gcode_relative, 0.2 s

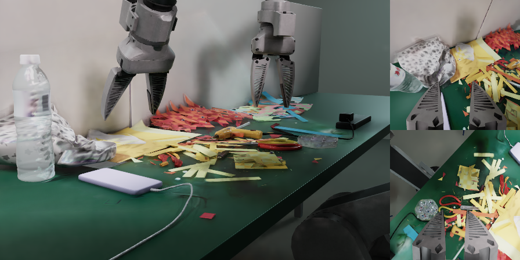R 412 26 114, -3 10 -99, 75 66 4, 67. L 572 360 119, 51 -24 -83, -40 -92 2, 95. Camera -28 1022 239, 55 -82 -18, -83 -55 0

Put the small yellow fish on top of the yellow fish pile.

T1 G91 G1 X2.0 Y-19.7 Z0.4 A2.0 B1.6 C-3.5 S81.1
T2 G91 G1 X19.3 Y-16.2 Z-9.7 A0.8 B1.5 C4.3 S86.2
